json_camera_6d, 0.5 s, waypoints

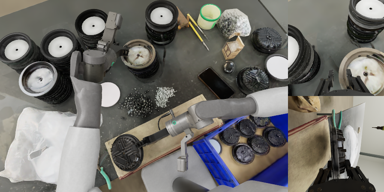R -25 187 680, -83 48 29, -40 -13 -91, 29. L -89 -198 732, 21 -46 86, 96 26 -9, 29. Camera 790, -1 -32 -95
{"right": {"position": [-0.025, 0.187, 0.680], "rotation": [0.401, 0.866, -0.298, -0.396, -0.129, -0.909], "gripper": 0.029}, "left": {"position": [-0.089, -0.198, 0.732], "rotation": [0.178, -0.849, -0.497, 0.962, 0.256, -0.093], "gripper": 0.029}}

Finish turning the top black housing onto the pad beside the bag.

{"right": {"position": [-0.024, 0.189, 0.686], "rotation": [0.402, 0.866, -0.298, -0.396, -0.130, -0.909], "gripper": 0.000}, "left": {"position": [-0.087, -0.195, 0.739], "rotation": [0.179, -0.849, -0.497, 0.962, 0.257, -0.093], "gripper": 0.030}}
